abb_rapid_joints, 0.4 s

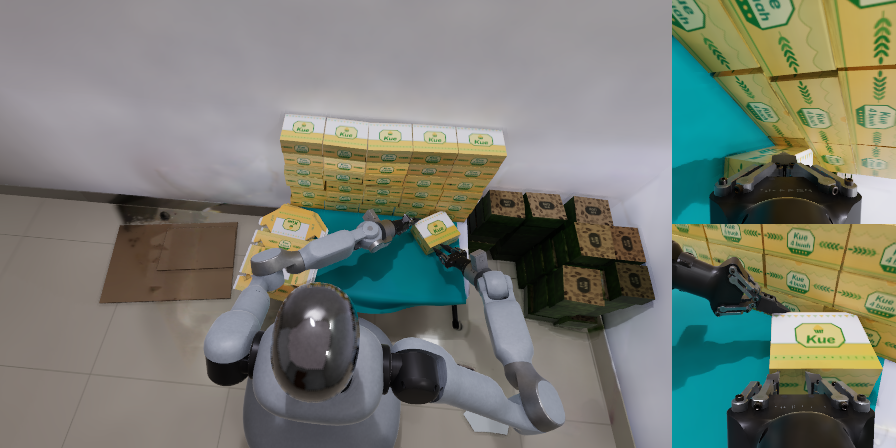R joints -85 25 35 95 47 -20 -29, 498 -392 67, 68 41 -61, 51 -86 0, 31. L joints 13 -91 44 -63 -139 -8 -23, 612 -316 69, 54 -70 -46, 27 -37 89, 0. Camera -105 -27 1303, 47 2 -88, 9 -100 2
T_ROB_R: MoveAbsJ [-85.1,24.7,35.3,95.1,46.5,-19.6,-29.0], vmax, fine, tool0;
T_ROB_R: g_MoveTo 31.1;
T_ROB_L: MoveAbsJ [13.3,-91.0,44.5,-62.5,-139.0,-7.6,-22.6], vmax, fine, tool0;
T_ROB_L: g_MoveTo 0.0;

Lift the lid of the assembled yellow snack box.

T_ROB_R: MoveAbsJ [-85.9,23.4,38.2,97.3,48.2,-21.9,-29.1], vmax, fine, tool0;
T_ROB_R: g_MoveTo 29.8;
